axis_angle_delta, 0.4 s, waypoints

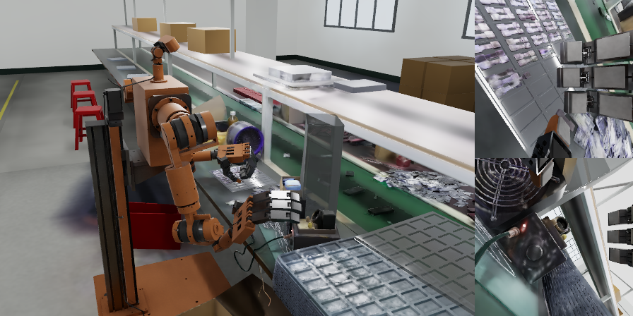R 328 -435 143, 94 -1 -33, 0 100 -2, 114, tips -129 -30 147, -226 -162 111, -205 -195 107, -177 -221 95. L 406 123 43, 4 7 -100, 92 38 7, 14, tips -132 67 122, -115 86 110, -86 108 115, -64 133 105. Camera -330 -1656 860, 35 87 -34, 93 -37 0

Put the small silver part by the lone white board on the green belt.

right position: 0.0 0.0 0.0; thumb: 0.0 0.0 0.0; index: 0.1 0.1 0.1; middle: 0.1 0.0 0.1; ring: 0.0 0.0 0.0
left position: 9.8 2.0 0.2; rotation: -0.29 0.36 0.89 5.3; gripper: 1.3; thumb: 0.0 -0.1 0.1; index: 0.0 0.0 0.0; middle: 0.0 0.0 0.0; ring: 0.0 0.0 0.0
